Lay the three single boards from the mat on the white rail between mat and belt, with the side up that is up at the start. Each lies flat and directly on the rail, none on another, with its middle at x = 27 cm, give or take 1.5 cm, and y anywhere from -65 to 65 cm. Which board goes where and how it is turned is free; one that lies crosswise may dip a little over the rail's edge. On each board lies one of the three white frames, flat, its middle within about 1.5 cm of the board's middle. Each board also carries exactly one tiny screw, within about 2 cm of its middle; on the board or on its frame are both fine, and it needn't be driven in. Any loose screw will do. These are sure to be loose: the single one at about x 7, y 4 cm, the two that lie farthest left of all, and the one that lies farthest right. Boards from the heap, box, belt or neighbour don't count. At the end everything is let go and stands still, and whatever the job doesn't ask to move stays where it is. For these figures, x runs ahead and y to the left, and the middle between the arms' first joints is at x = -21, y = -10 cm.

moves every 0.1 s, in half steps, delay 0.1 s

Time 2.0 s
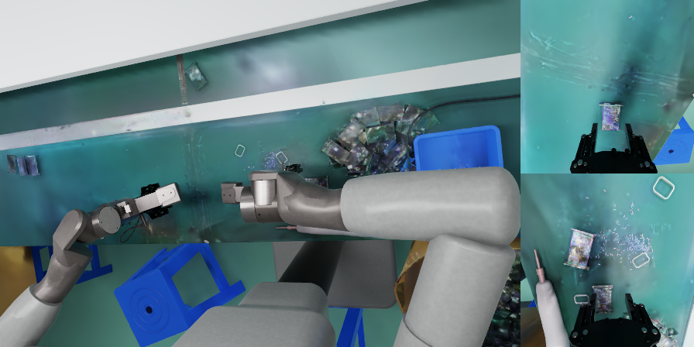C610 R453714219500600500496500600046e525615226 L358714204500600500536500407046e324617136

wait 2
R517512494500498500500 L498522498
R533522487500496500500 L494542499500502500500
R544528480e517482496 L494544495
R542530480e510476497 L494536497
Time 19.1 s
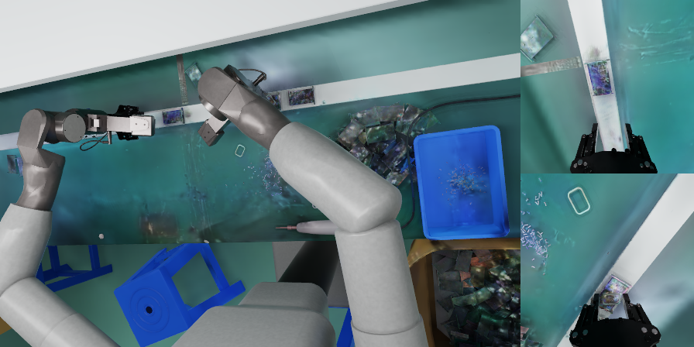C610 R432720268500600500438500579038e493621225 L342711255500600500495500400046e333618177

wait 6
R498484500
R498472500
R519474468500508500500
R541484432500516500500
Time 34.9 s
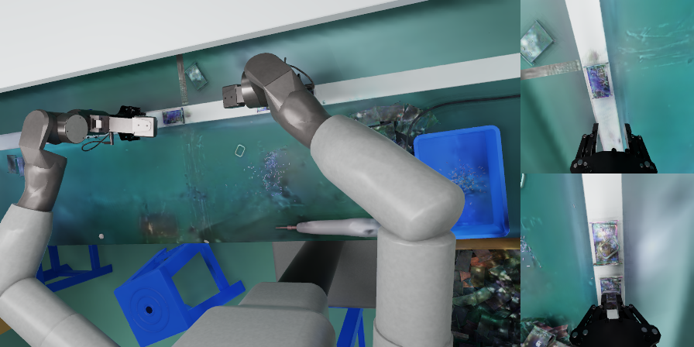C610 R453718271501600500497500600014e509611228 L345711254500600500493500400042e333618177

R532424503498492502540 L607508470500518500500
R575428515500488500540e575454491 L624508464498524498500
R608446521502484500524e596464485 L628508464498528498500e514486525
R627474518500484502512 L628510464500528500500e521484534
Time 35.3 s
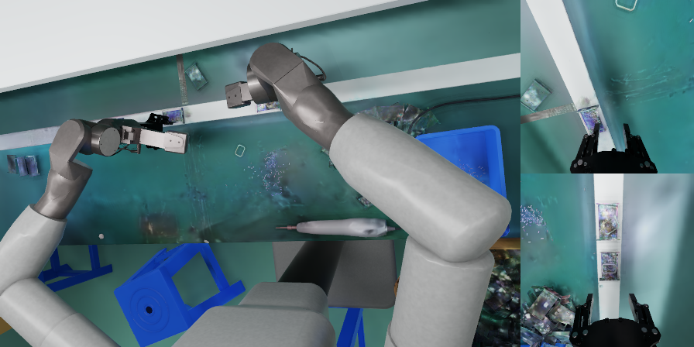C610 R464705272500600500489500599063e519603226 L366712249500600500480500402039e334618178

R633490517500484500500 L624508462500528502500
R637498515500484498500 L626508462500526500500
R635498515500484500500e591514469 L626510464500524500500
R619500514498490500500e581524470 L612514467500518500500
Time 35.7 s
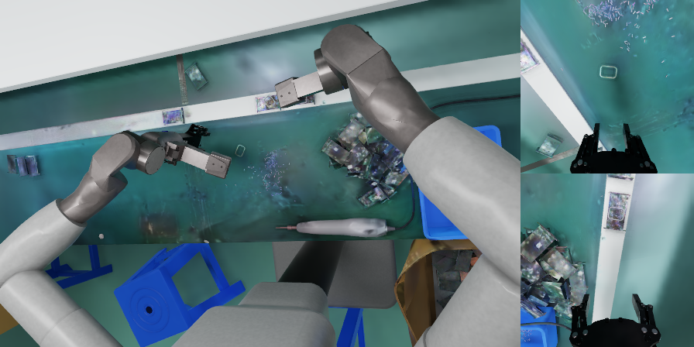C610 R490702276500600501475499597070e536599221 L392714242500600500463500407039e339617186

R602504508498496502500 L599514472500514498500
R574504507 L568520479498508498500e536496538
R558502506 L544524486e531494529
R528500503 L513514495
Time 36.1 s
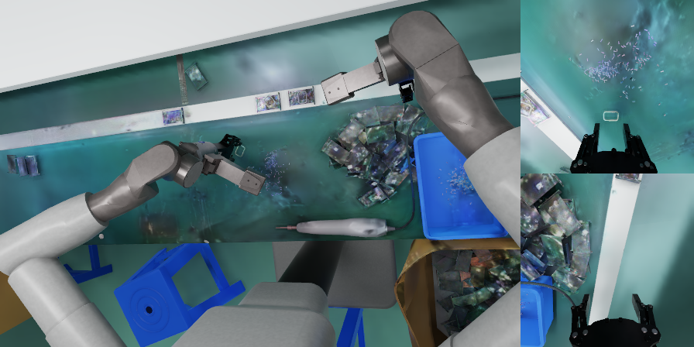C610 R509703278500600500471500596070e548602216 L410717237501600500456500410039e346618194

R512500501e508510497 L502504498
Re504508498
hold
R502502498
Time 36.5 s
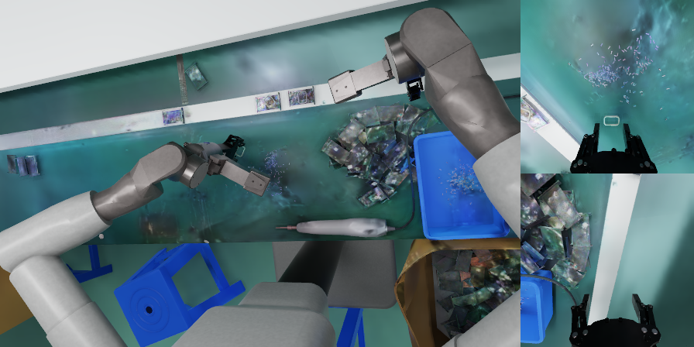C610 R511702279500600501471499596070e550602215 L411718236501600500456500410039e348618196

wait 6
L500512500
L498524502
L496526500
L498524500
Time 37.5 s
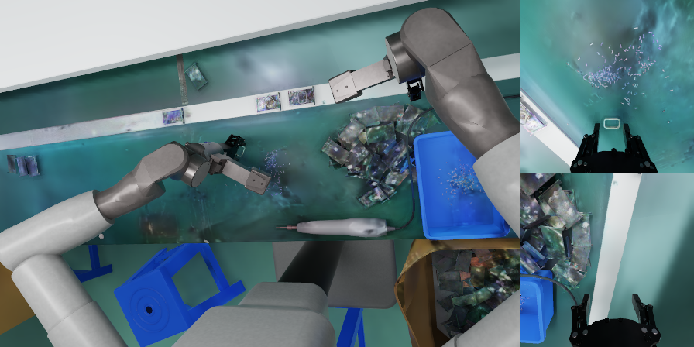C610 R511703278500600500472500596070e550602215 L410721237501600500456500410039e348619196

L500518500
L500514500
L500506500
Le504492504
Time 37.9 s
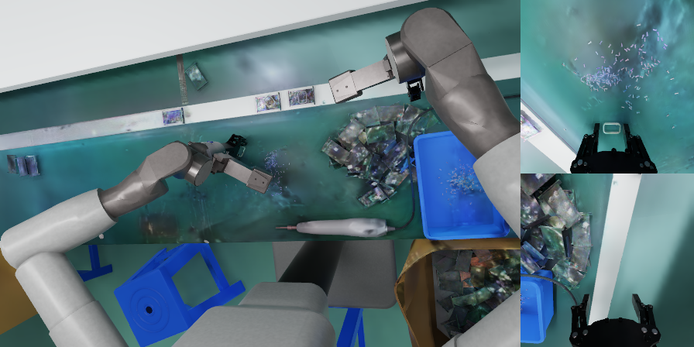C610 R511703278500600500472500596070e550602215 L410724237501600500456500410039e348620196

Le504492504
hold
hold
hold
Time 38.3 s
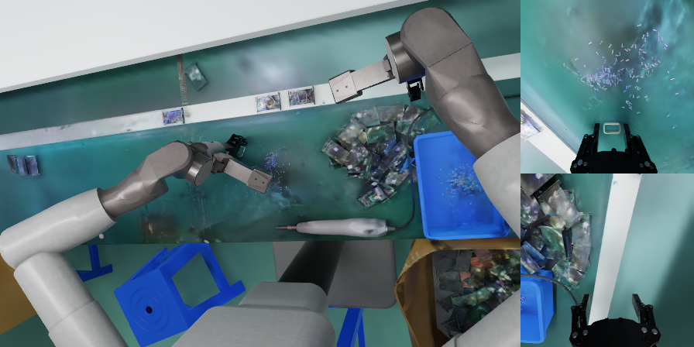C610 R511703278500600500472500596070e550602215 L410724237501600500456500410039e349619197

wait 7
L498502500500500502494
L498502500500500502494
L500502500500500500463
L498502500500500500465
L498500500500500500472
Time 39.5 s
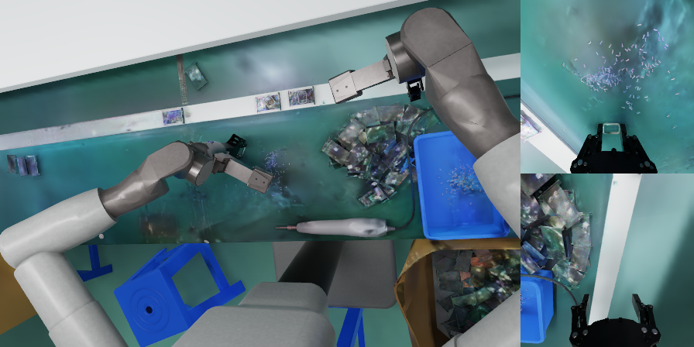C610 R511703278500600500472500596070e550602215 L410724237500600500456500410028e349619197

L500500500500500500472
L500500500500500500472
hold
L500486500
L500472500
L470456515
L445446531
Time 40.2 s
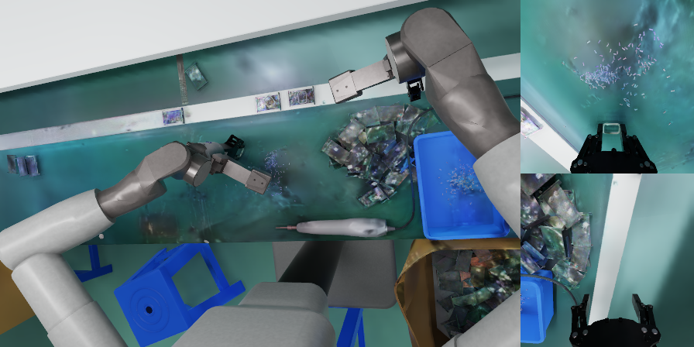C610 R511703278500600500472500596070e550602215 L409721237500600499456499410028e348617196

L407460549
L385478561
L371492562502494502490
L374496560502494502490
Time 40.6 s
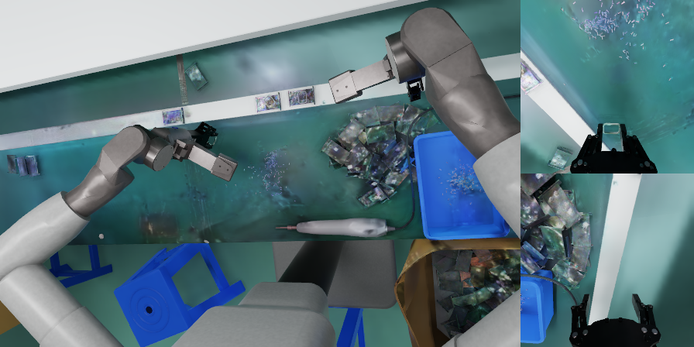C610 R511703278500600500472500596070e550602215 L390715246501600499455500411028e342613190

L386498553e493488491
L397498548e500490500
L417504542
L434512536
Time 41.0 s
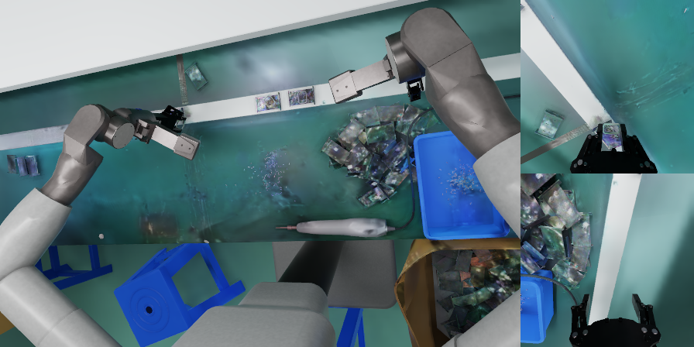C610 R511703278500600500472500596070e550602215 L368715256500600500457500410028e340612188

L462520520
L479524510
L496516504500500500514
L500504502500500500511
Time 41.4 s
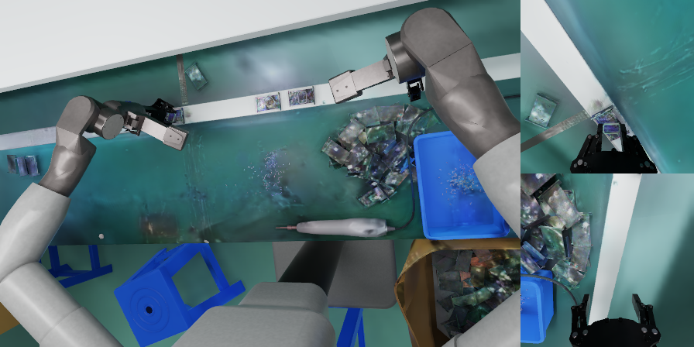C610 R511703278500600500472500596070e550602215 L361719259500600500457500410029e341614189

L502498504500500500509
L502498504
L504498502
L504498500
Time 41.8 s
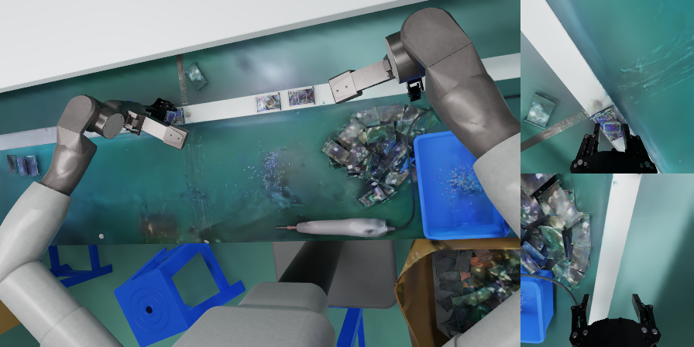C610 R511703278500600500472500596070e550602215 L360719260499600500458500409038e341614189

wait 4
L502486500
L502472500
L523474474502482498476
L546484444502464498476
